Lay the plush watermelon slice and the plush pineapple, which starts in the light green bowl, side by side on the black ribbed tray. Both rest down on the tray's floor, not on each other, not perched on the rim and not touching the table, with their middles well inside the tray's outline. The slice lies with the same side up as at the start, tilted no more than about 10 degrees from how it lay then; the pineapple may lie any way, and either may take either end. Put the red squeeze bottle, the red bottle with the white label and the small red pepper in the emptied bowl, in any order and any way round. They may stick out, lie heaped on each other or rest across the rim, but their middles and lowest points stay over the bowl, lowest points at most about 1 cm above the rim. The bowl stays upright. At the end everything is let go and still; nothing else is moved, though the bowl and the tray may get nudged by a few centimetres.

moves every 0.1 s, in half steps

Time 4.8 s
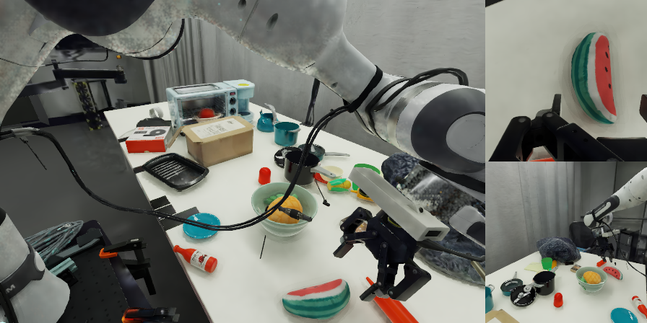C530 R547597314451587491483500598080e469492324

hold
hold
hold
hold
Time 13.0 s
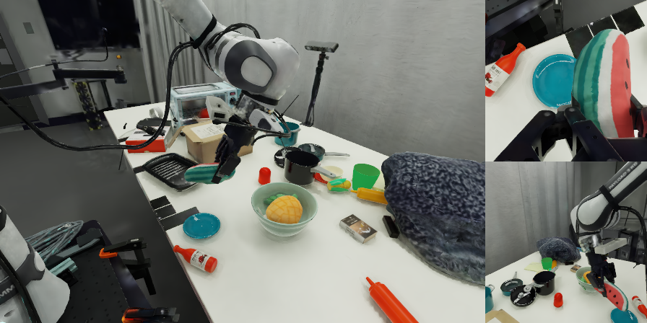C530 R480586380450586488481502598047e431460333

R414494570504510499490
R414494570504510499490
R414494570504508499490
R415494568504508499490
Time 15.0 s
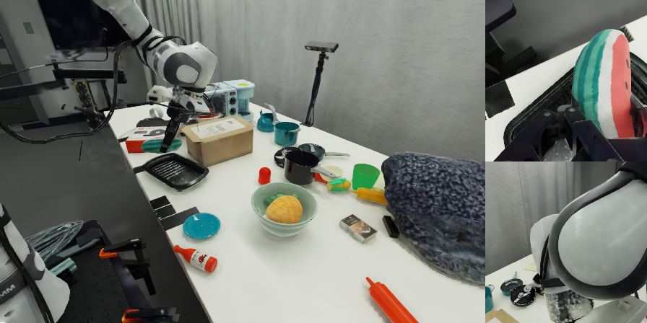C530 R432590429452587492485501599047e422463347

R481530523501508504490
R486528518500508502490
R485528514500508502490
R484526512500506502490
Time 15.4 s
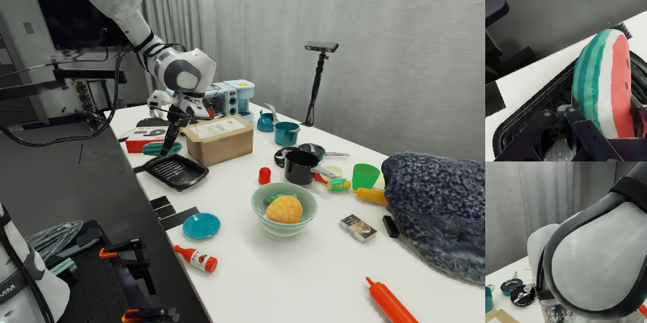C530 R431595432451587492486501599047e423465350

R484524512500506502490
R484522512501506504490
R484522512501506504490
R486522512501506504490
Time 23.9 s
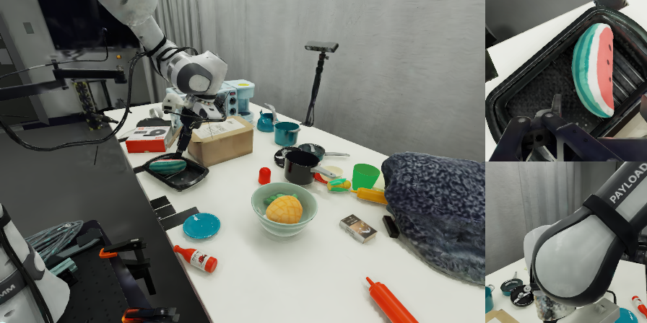C530 R444595434456590495485498599080e426467351

R584398474507478488508
R577418469508478490508
R573440462506478490506
R572454458504478491500
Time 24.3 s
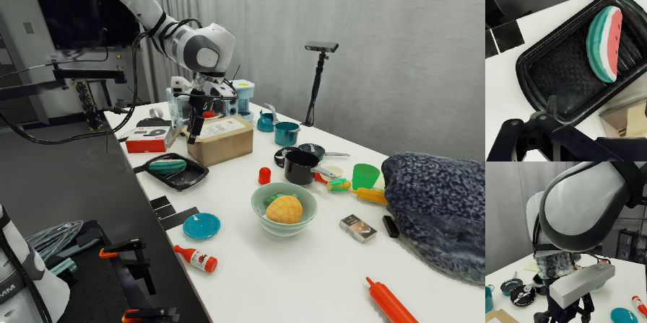C530 R455583431463593495478496597088e424463345

R572464450504478491500
R571472446504478493500
R569480438504478493500
R566488433504478493500
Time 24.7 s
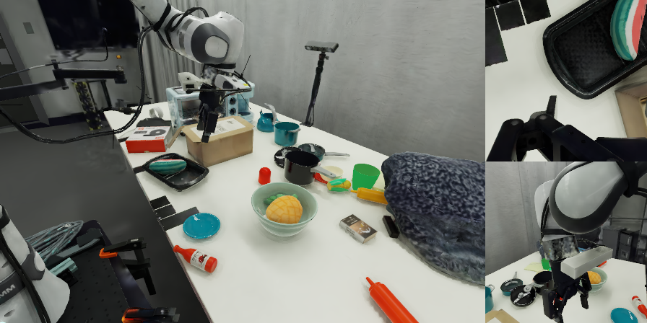C530 R467579424470595495470496595088e424461341

R563492429504476491500
R563496429504476491500
R566498431505476488500
R566500433507478488500
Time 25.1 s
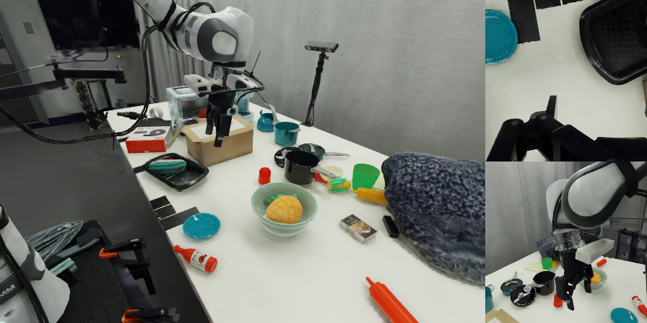C530 R478578412476597493460497592088e424459336

R569500434507478488500
R569500434505478488500
R569500434505478488500
R569500434505476488500
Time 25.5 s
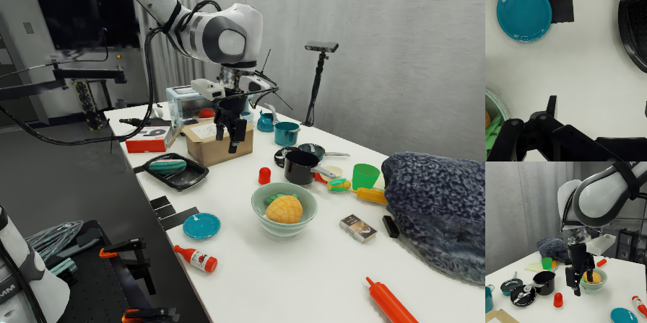C530 R489578401482598492452498588088e424457332

R569500436505476488500
R569500436505476486500
R569500436505476486500
R569500436503476487500
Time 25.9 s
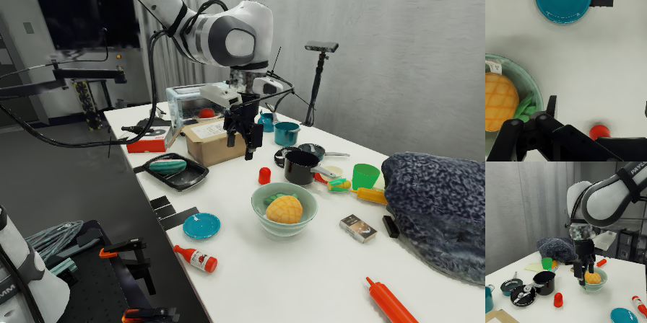C530 R499578391489599492445500583088e424457329

R569500434503476489500
R571498436503478489500
R571500436503478487500
R573500435501476487500
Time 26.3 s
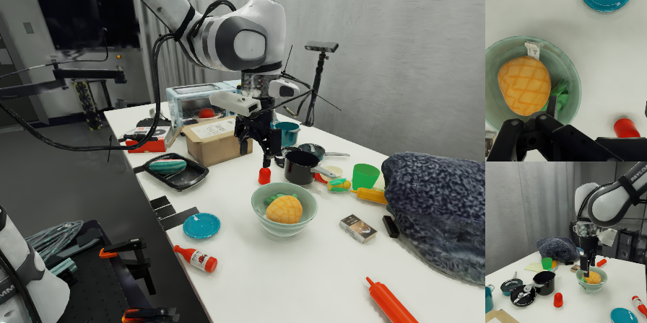C530 R508578382495600493439503579088e424456327

R571504436501476487500
R568506440501476487500
R551506457500482492500
R544510463500482492500
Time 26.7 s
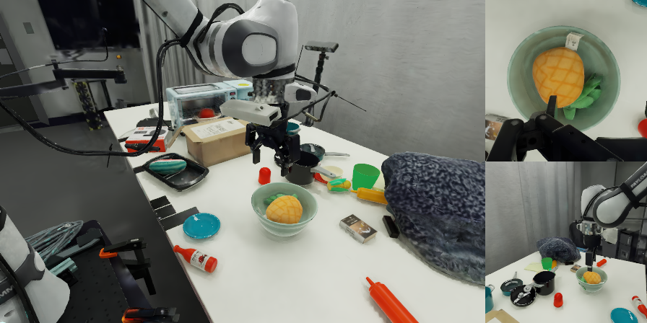C530 R518579372502600493432507573088e425456325

R540512470501484494500
R539514472501484494500
R537514475499486494500
R532514480499488496500
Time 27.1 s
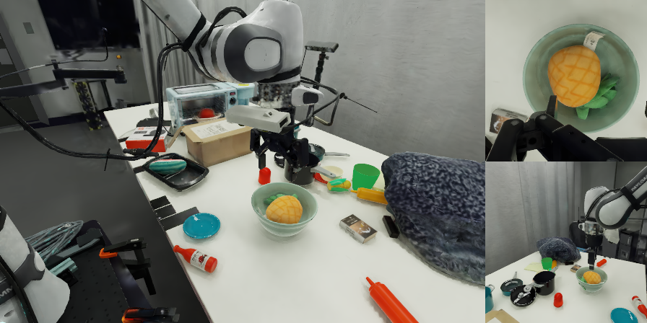C530 R522579368505600493430509570088e426456324

R530518487499490496500
R527522492500490498500
R527526492500490498500
R525526492498492499500
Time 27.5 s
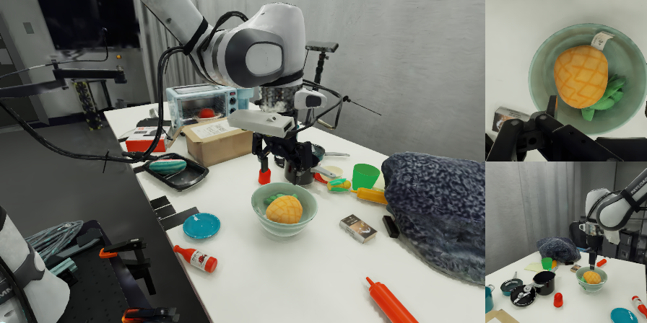C530 R523581366506600493429509569088e427456324

R527526492498492499500
R525524492498492499500
R523518494500492498500
R520514497500492498500
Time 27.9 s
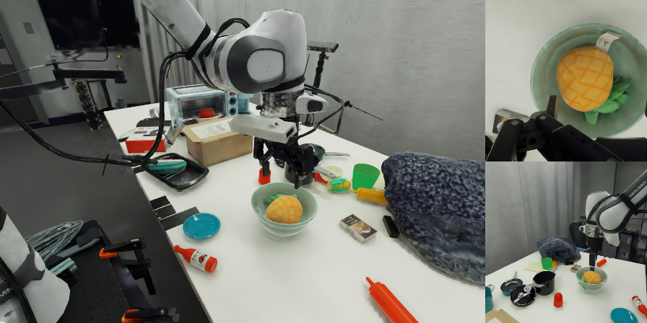C530 R524583365507600493428510569088e428457325

R518510498500494498500
R518510498500494498500
R516508498500494498500
R514508499
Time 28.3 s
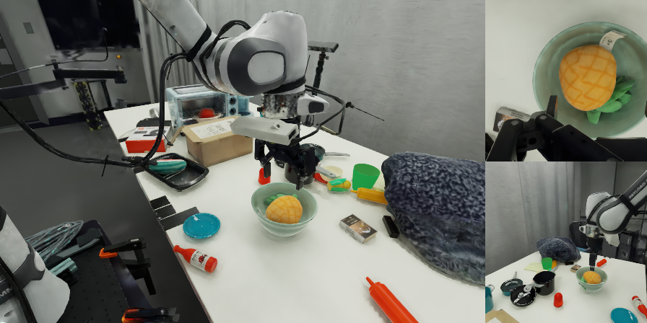C530 R525584365508599493427510568088e428457325

R511506502
R509504504
R507500504
R505498505
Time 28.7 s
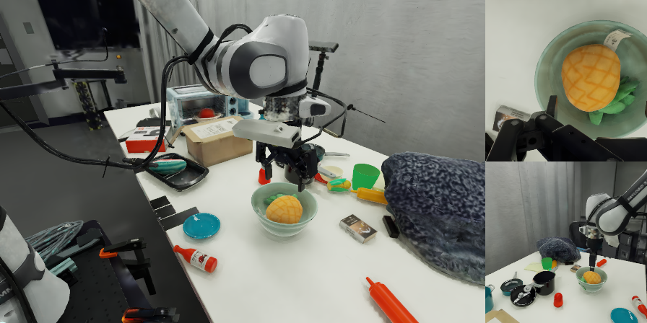C530 R526585365508599493426511567088e429458326

R503498503
hold
hold
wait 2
R502526500
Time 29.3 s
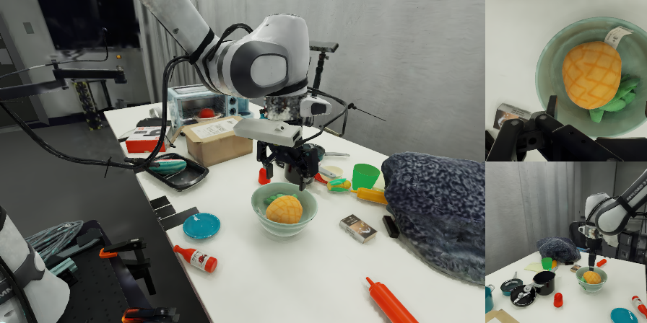C530 R527584365508599493426511567088e430458326

R508554500502502500500
R510580500
R512590499
R506576499
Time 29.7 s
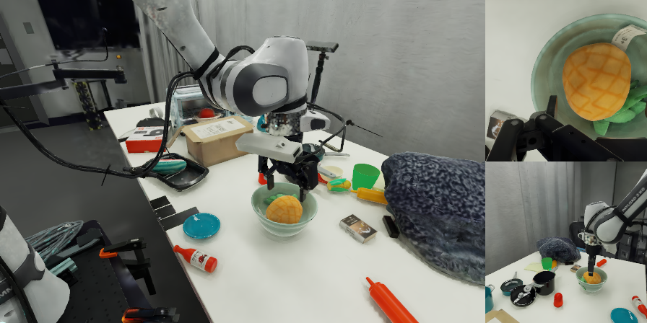C530 R528594365509599492426512566088e434461329

R506564501506504501500
R509550502506504501500
R509540502508504498500
R509532504506504499500
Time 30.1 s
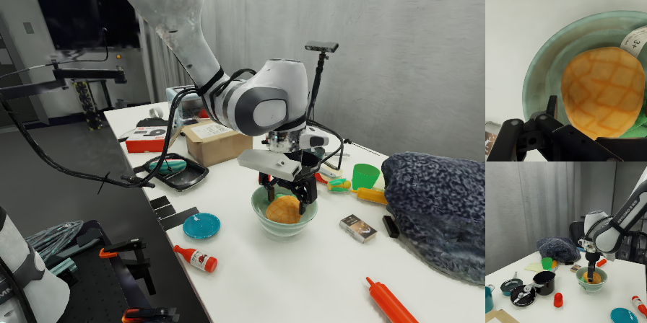C530 R529602364509599493427512567088e439464332

R505522505506502499500
R506518507506502501500
R506516509508504500500
R501512504504502501500
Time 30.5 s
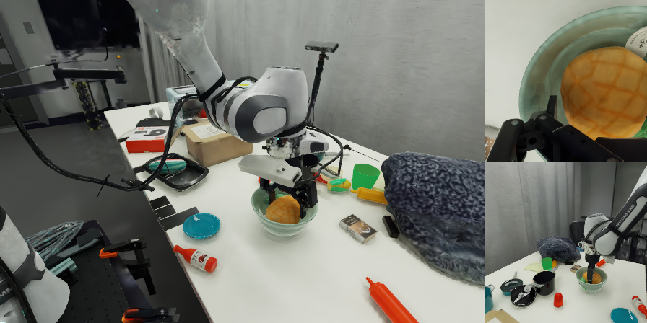C530 R530605364510599493427512567088e440465333

R494512499503500503500
R489510498501498504500
R487508497499498504500
R489504497501498504460
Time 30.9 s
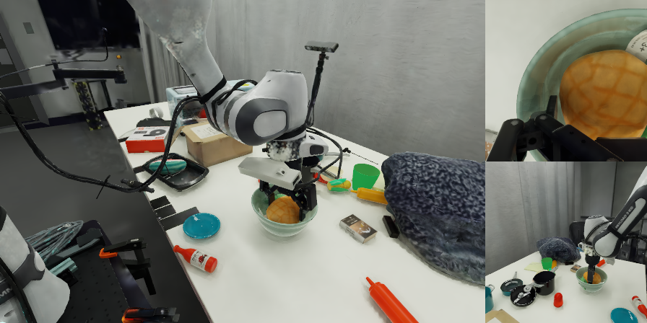C530 R529606364509599493426512567086e441466334

R489502498501500504460
R491500498501500504460
R491500498501500504460
R491500498501500504460
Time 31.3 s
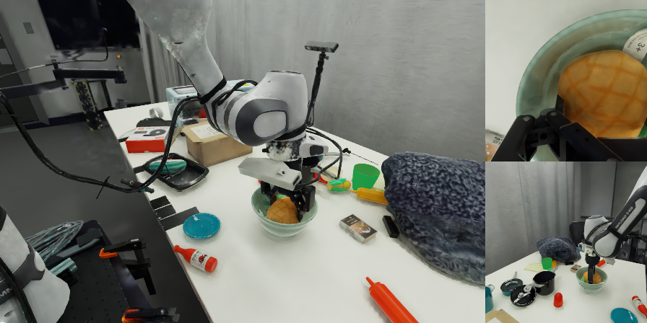C530 R529607364509599492426512566074e441466334

R491500498501500504460
R491500498
R491500498
R491500498
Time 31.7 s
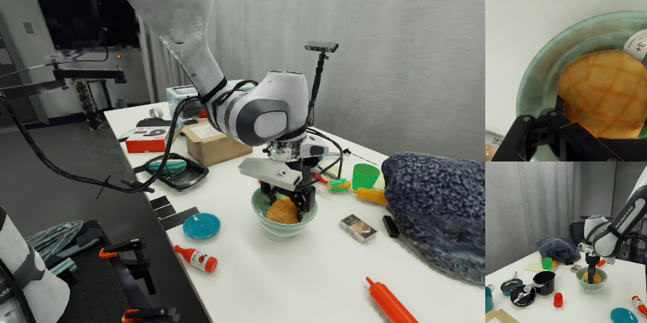C530 R529607363508599493426511566074e441466334

R492500500
R492500500
R492498502
R494498501
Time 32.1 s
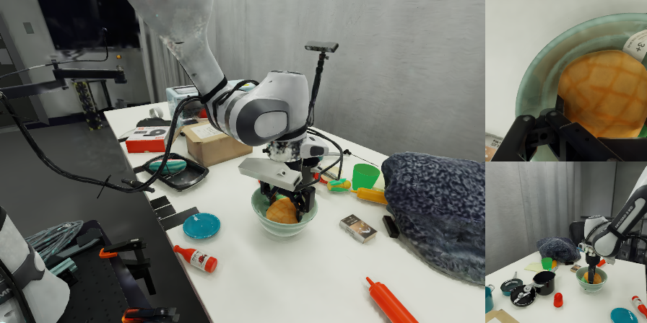C530 R529607363507599493426510566074e441466333

R494498501
R496500501
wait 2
R496486501
R497474503
R495448503
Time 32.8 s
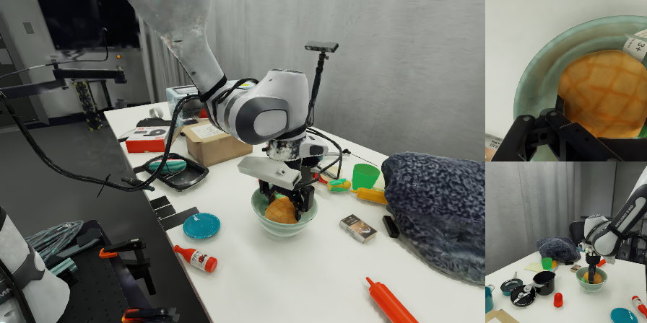C530 R528606364506600493426510566074e440465333

R495424505
R490390511
R483366514501502496490
R465380525499510496490
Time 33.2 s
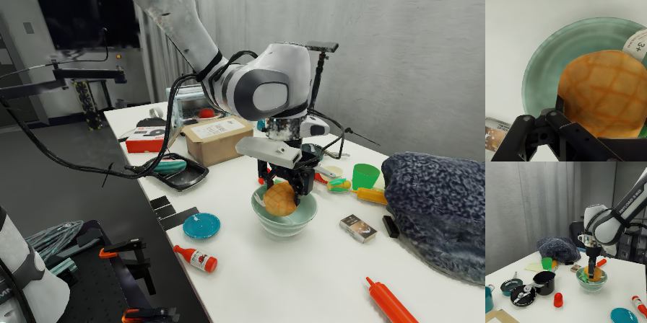C530 R526595365505600493426508566074e435461329

R446406533499516496490
R431442539497522495490
R426468542497524495490
R426482542495526495490
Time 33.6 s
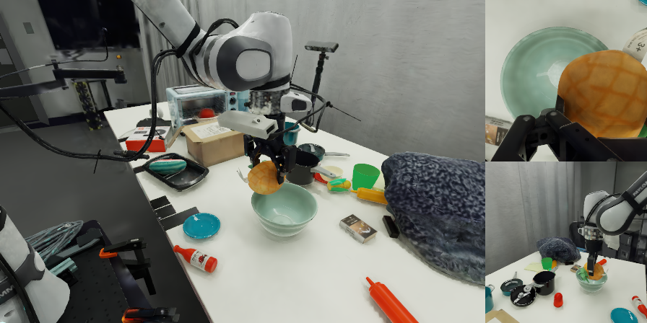C530 R515584373504600494432507573074e425456325

R427486540497526495490
R431488539496526493490
R431488539496526493490
R432486541496526493490
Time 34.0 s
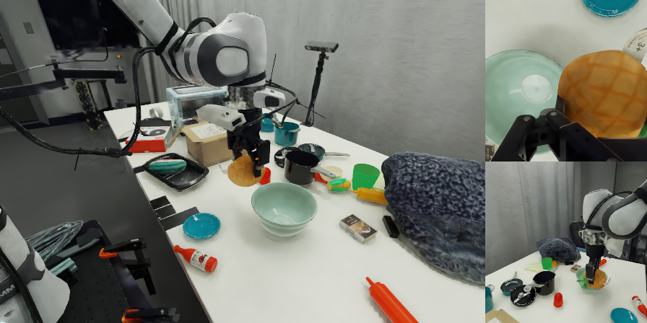C530 R502584381502600493441507580074e421455325

R432486541496526493490
R432486543496526493490
R434488543496526493490
R434488543496526491490
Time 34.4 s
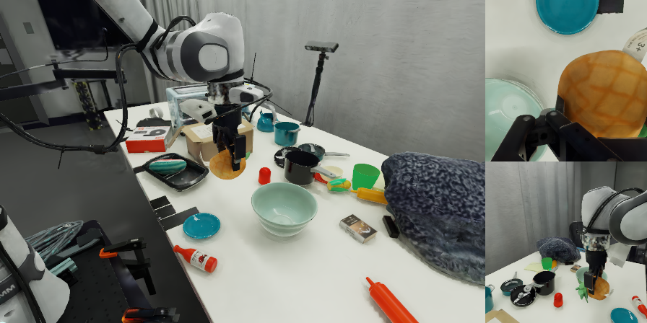C530 R491583388501600492449507586074e417454324

R434488543496528491490
R435488545498528492490
R437488544498526492490
R437488546498526492490
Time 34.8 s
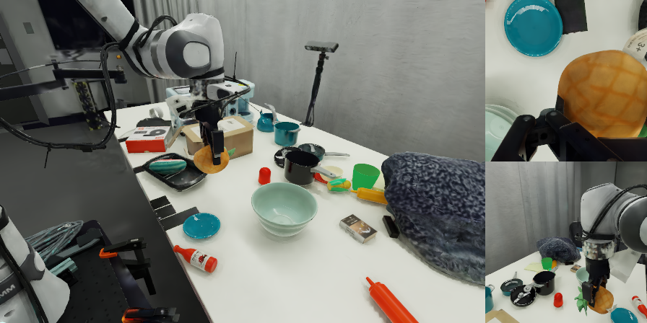C530 R479583395501600491460509591074e414453324

R435488546498528492490
R434490549499528494490
R432490551501528494490
R433492553501528494490
